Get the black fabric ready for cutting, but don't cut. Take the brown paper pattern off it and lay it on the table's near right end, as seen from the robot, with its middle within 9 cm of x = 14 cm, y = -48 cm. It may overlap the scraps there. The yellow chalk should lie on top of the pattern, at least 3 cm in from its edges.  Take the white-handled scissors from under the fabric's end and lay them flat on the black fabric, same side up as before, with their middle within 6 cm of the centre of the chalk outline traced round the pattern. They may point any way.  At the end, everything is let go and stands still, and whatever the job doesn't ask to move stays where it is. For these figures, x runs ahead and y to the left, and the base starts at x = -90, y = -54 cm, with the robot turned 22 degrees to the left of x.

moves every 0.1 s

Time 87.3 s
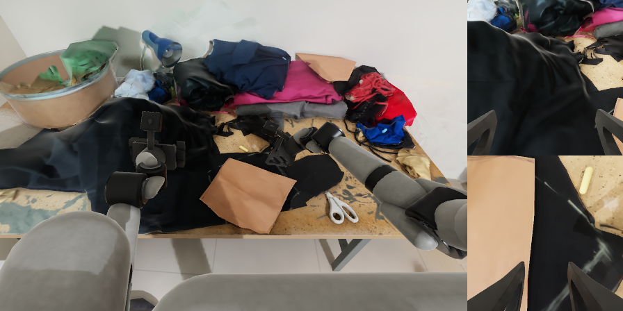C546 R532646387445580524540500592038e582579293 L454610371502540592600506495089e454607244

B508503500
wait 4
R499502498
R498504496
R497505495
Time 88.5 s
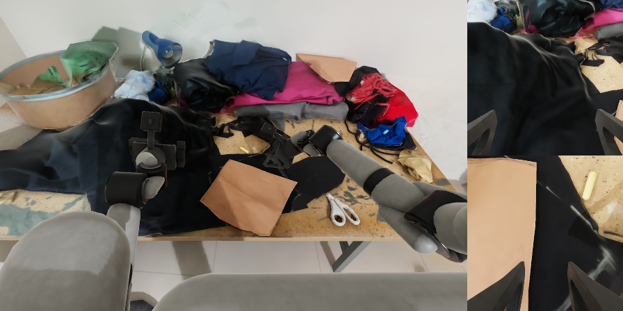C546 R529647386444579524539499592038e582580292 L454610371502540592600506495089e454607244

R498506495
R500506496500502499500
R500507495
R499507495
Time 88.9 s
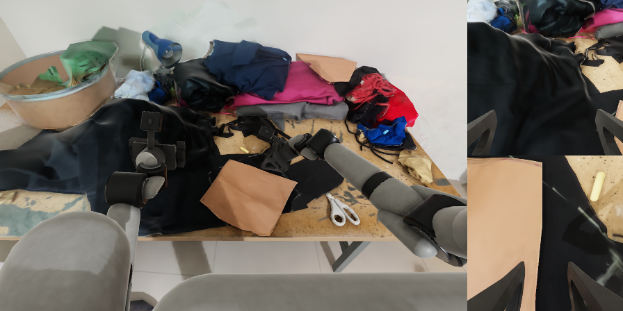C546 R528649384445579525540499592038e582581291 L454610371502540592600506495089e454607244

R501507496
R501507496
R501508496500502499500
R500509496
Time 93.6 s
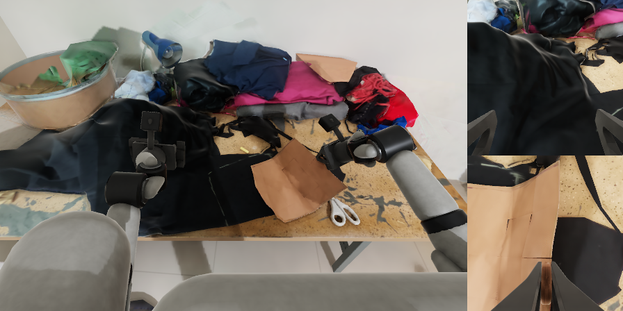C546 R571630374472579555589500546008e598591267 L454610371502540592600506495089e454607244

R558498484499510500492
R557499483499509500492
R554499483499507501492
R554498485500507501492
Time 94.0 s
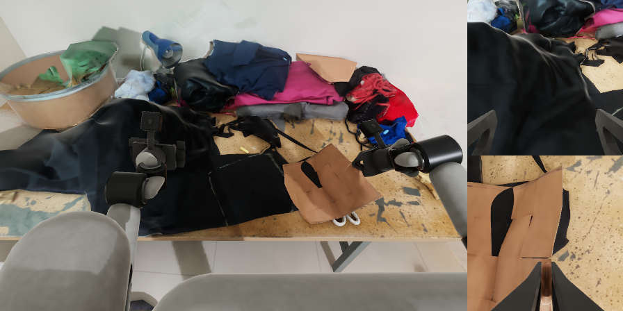C546 R597630368481580557595499533008e603590258 L454610371502540592600506495089e454607244

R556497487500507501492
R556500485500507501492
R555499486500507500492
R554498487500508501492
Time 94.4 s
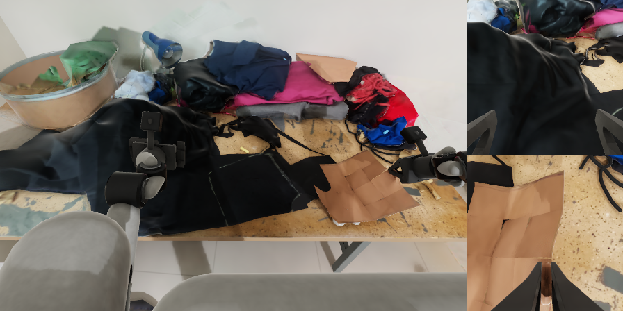C546 R622631362488580559598499520008e607588252 L454610371502540592600506495089e454607244

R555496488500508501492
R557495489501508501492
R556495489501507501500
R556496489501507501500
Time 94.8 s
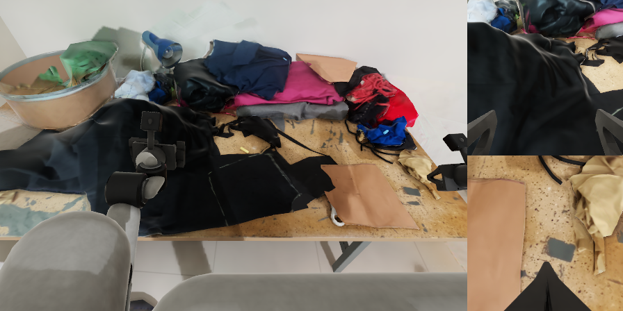C546 R647633355495580559600501507000e610585251 L454610371502540592600506495089e454607244

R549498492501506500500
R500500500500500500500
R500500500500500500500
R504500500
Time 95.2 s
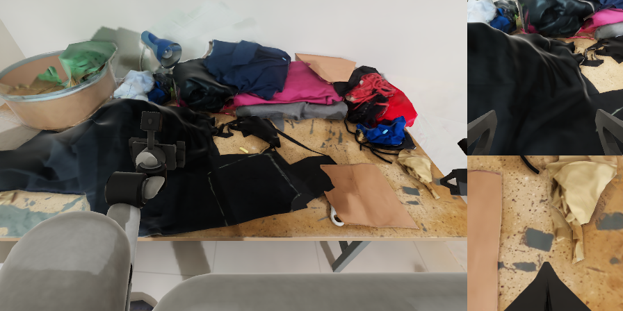C546 R654634353498581559600500504000e611584252 L454610371502540592600506495089e454607244

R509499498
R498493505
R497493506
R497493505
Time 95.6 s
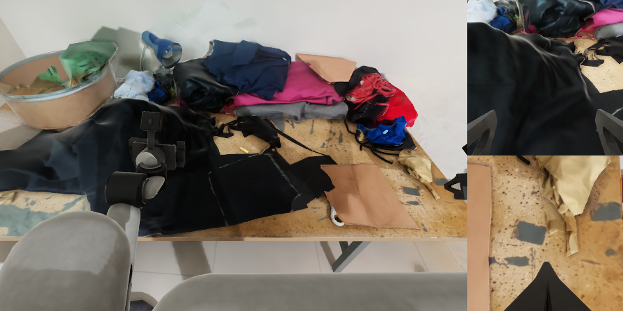C546 R656636351498581558600501502000e611584252 L454610371502540592600506495089e454607244

R490497507502498500514
R482502508501498500508
R471509510501498500517
R463516511501497500511
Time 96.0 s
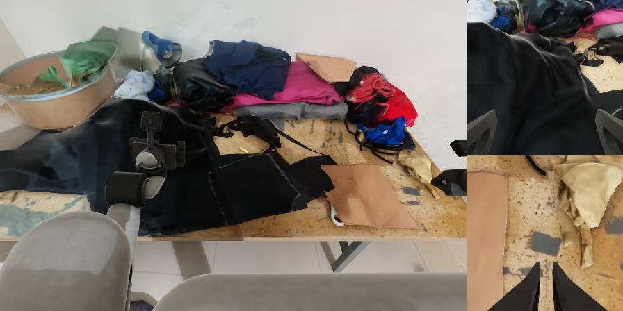C546 R648636356496580560600500506014e609586252 L454610371502540592600506495089e454607244

R460519509501497500520
R462520508501498500514
R469515507501498500514
R477510506501499500508
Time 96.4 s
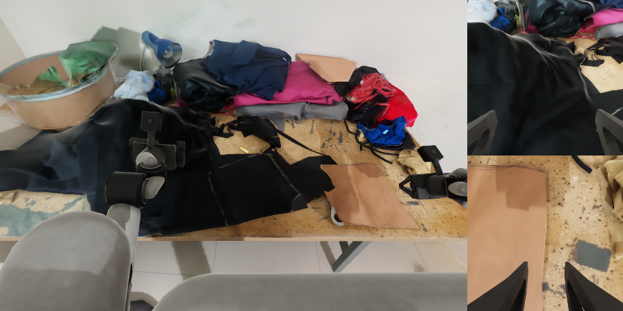C546 R634644358494580560600500510034e604591251 L454610371502540592600506495089e454607244

R490503504501500499505
R496499503
R499498502
R499498502
R499498502
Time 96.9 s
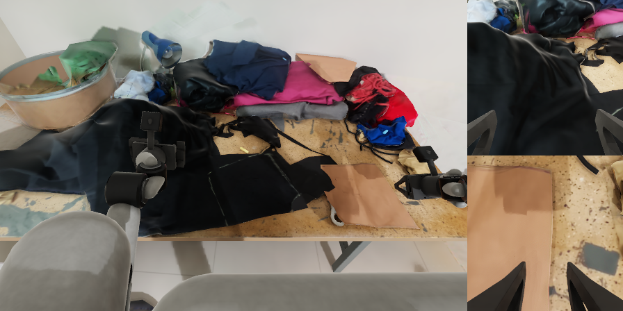C546 R632645359494579561600500510036e603592251 L454610371502540592600506495089e454607244

R499498502
hold
hold
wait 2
R501502499
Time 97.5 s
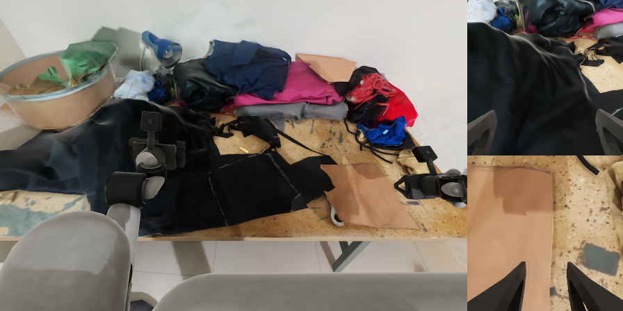C546 R632645359495579561600499510036e603592251 L454610371502540592600506495089e454607244

R502505498
R503506497499501500500
R503508495
R503508495499502501500
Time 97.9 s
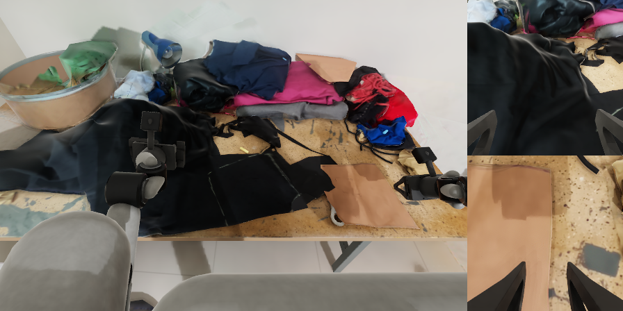C546 R632646359495579561600499509036e603592251 L454610371502540592600506495089e454607244

R503508495
R503508495499502500500
R504508495
R503508495499502500500
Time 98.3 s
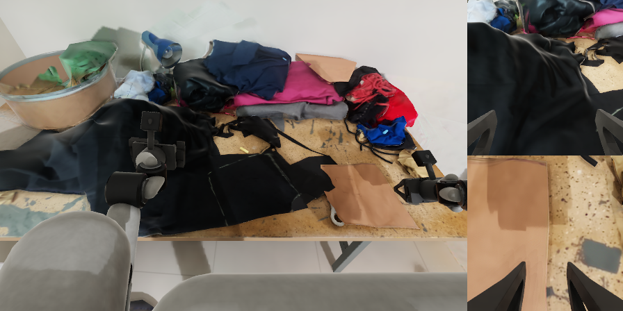C546 R633648358496579561600499507036e602593251 L454610371502540592600506495089e454607244

R502509495
R501510496
R502508497
R502508497
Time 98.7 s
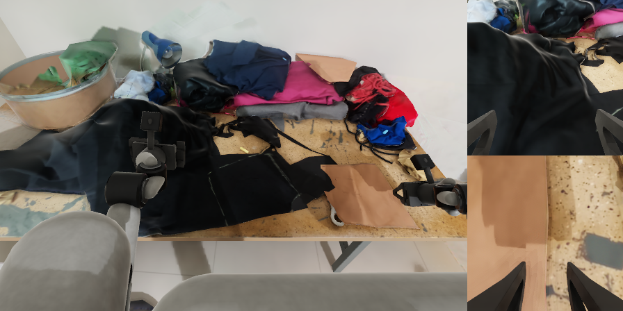C546 R634651357497579561600499507036e601594251 L454610371502540592600506495089e454607244

R501507499
R501507499
R501507499
R502507499
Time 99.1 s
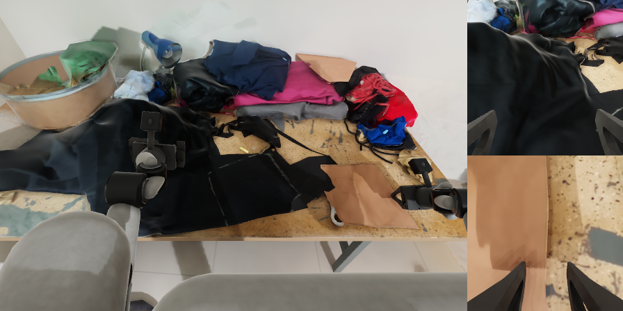C546 R633655356496580560600500506036e601594251 L454610371502540592600506495089e454607244

R501506499
R501505500
R500500500
R500500500500500500500
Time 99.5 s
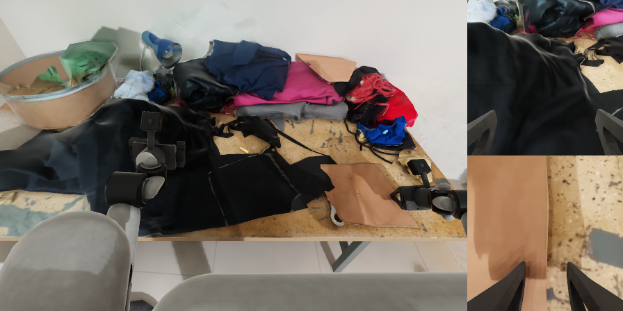C546 R634656357497579561600499507037e600594252 L454610371502540592600506495089e454607244

hold
hold
R500500499500500500463
R500501500500500500463
R501501501500500500477
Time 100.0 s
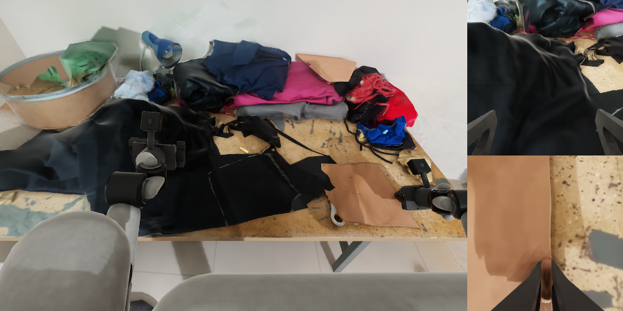C546 R634656357497579561600499507008e600594252 L454610371502540592600506495089e454607244

R500501500500500500492
R500502499499500501492
R500501499499500501492
hold
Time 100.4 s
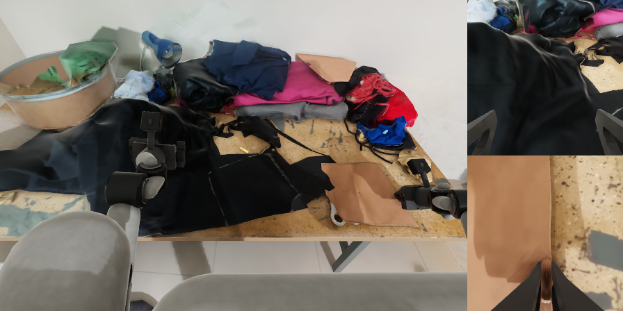C546 R634656357497579561600499507008e601594252 L454610371502540592600506495089e454607244

R499501498
R499502500
R500502501
R500500500
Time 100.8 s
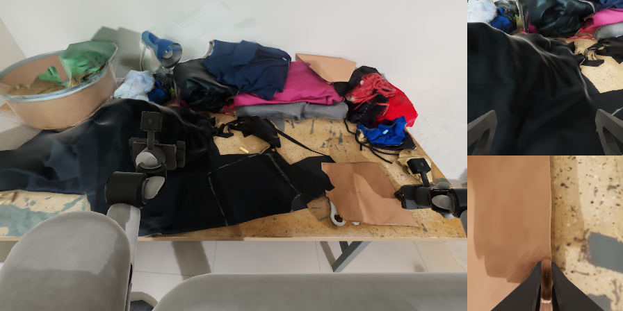C546 R634656358497579561600499506008e601594253 L454610371502540592600506495089e454607244

R500500500
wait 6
R501489500
R502479500
R507464499
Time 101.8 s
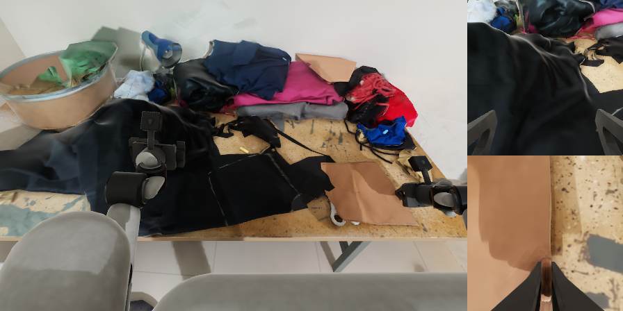C546 R634652358496579561600500507008e601593252 L454610371502540592600506495089e454607244

R511455498
R522459496500502499492
R528468494
R542482490498503501492
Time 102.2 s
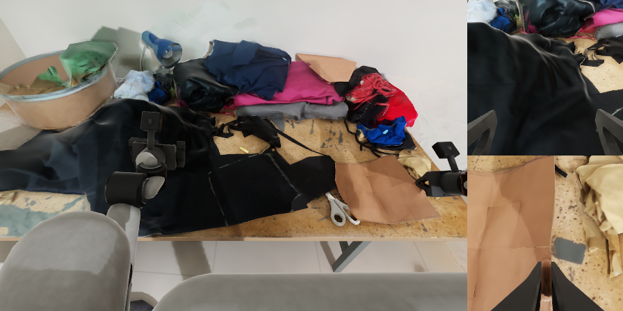C546 R643639356497579561600500505008e606589251 L454610371502540592600506495089e454607244

R554488489499505500492
R551497492500504499492
R542499497502503499492
R530510499
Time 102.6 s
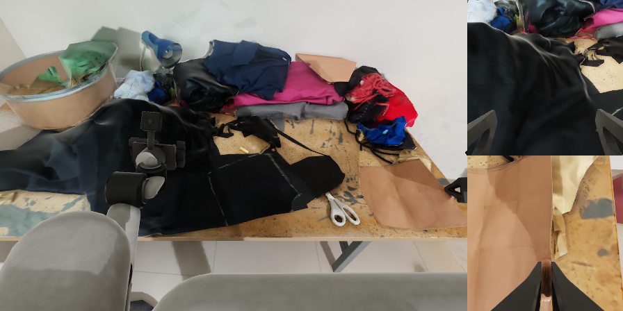C546 R662641351501580560600501498008e610584255 L454610371502540592600506495089e454607244

R521521499
R513523500
R511517502
R504506505
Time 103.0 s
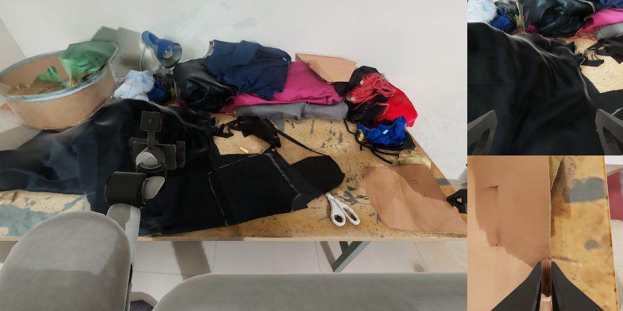C546 R668651350501581559600500498008e610582260 L454610371502540592600506495089e454607244

R501497505
R501493505
R501493505
R500494504
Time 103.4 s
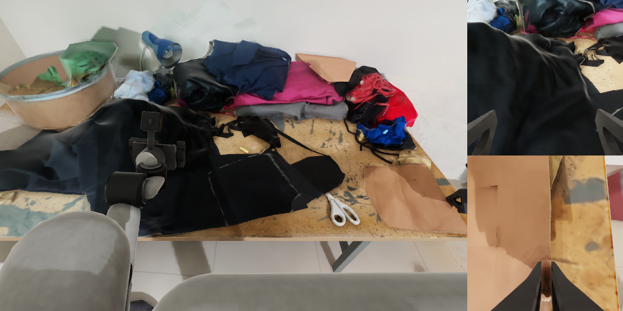C546 R668651350501580560600500498008e609582261 L454610371502540592600506495089e454607244

R500495503
R501496502
R500497502
R501497501
R501498500
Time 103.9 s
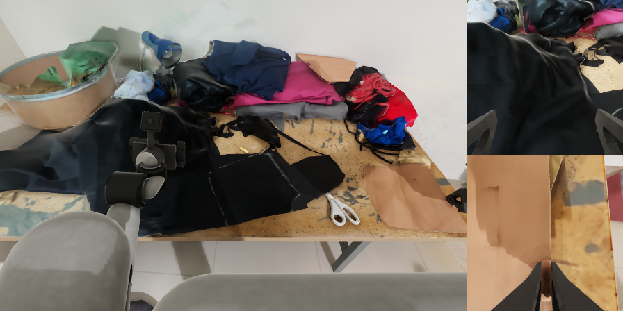C546 R668651351501580560600500498008e609582261 L454610371502540592600506495089e454607244

hold
R500499500500500500518
R500499500500500500518
R500499500500500500514
hold
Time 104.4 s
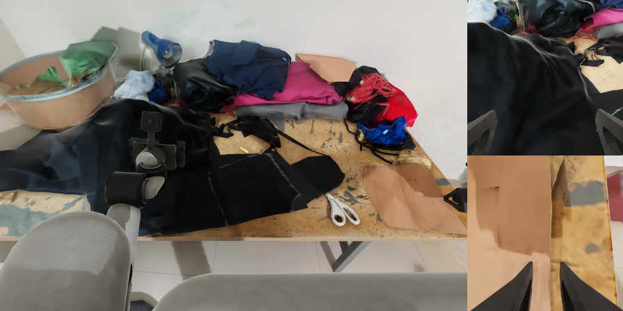C546 R668651351501580560600500498024e609582261 L454610371502540592600506495089e454607244

hold
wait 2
R499489500499500500505
R498480500499500500505
R490476499499499500507
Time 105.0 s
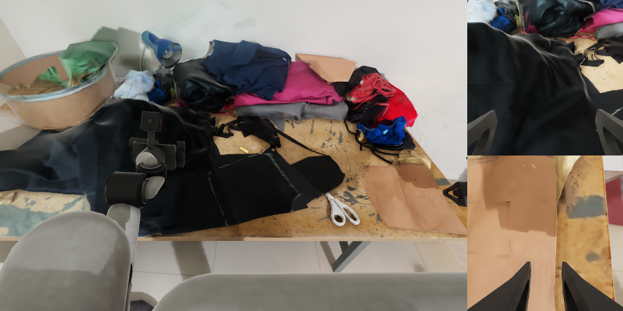C546 R666644353500579561600500500028e610582259 L454610371502540592600506495089e454607244

R484477495497498499505
R464494492494496500505
R453504492493494500500
R443509492493493499505
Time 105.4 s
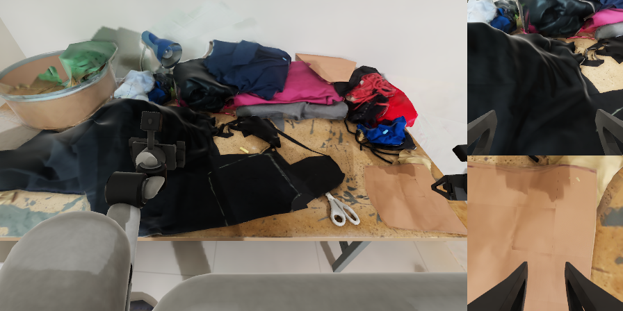C546 R651639353496582557600499508034e610584252 L454610371502540592600506495089e454607244

R439511492492493498500
R435511494492492499506
R436510494492492499505
R437509494492493498506
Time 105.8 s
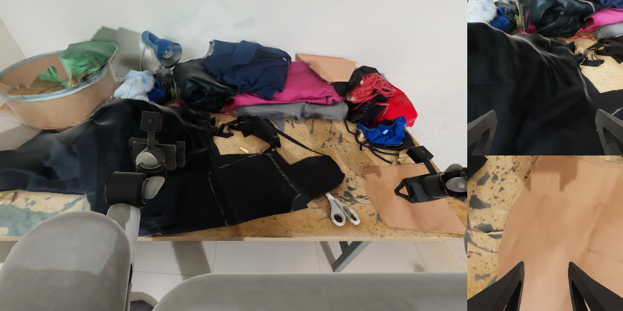C546 R623642351491588547598498522040e608587249 L454610371502540592600506495089e454607244

R437508495492493498500
R439506497493493498505
R439502500494492497500
R444500501495492497505
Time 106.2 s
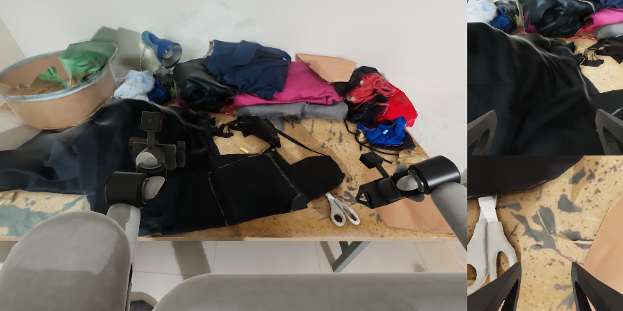C546 R596647348487593535594500534045e605590252 L454610371502540592600506495089e454607244

R446500501495493498500
R463499502496496497500
R473498503498497498500
R491498502
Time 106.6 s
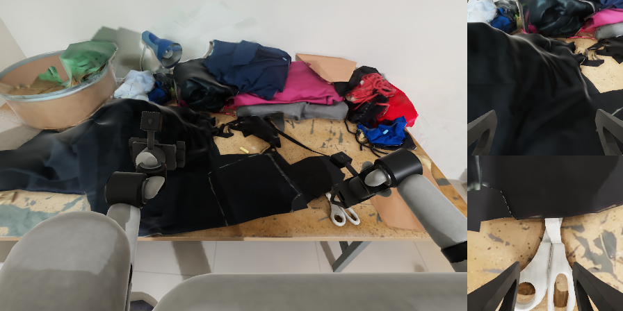C546 R580647348486594529591501541047e602591258 L454610371502540592600506495089e454607244

hold
R504500499
R503500499
R503499499
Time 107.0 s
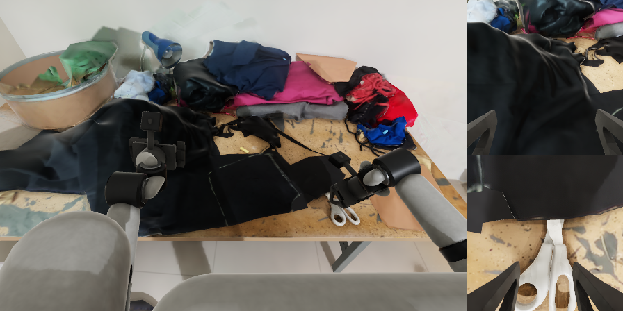C546 R580647348486595529591500541047e602591258 L454610371502540592600506495089e454607244

hold
hold
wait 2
R501502502
R501505503
